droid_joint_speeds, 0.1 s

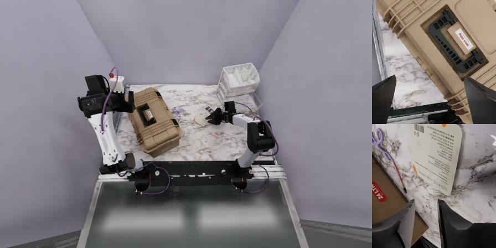R joints 8 97 53 -7 -28 55, 367 -144 69, 47 55 -69, -40 -57 -72, 28. L joints 17 80 118 -85 19 19, 269 339 371, 70 -12 -71, -17 -99 0, 86. Camera -173 42 953, 49 -2 -87, -2 -100 1

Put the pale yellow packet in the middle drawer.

[0.00, 0.06, -0.04, 0.02, -0.02, 0.01, 0.68, 0.00, 0.00, 0.00, 0.00, 0.00, 0.00, 0.00]
